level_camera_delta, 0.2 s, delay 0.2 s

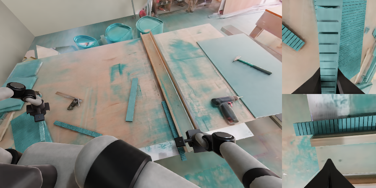R 214 663 81, -10 99 -5, -10 4 99, 0. L -722 613 247, -44 82 -37, -68 -57 -45, 16. Camera 733, -7 84 53, 100 9 0

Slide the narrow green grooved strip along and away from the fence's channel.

R507501477499512503500 L475503497498500504486
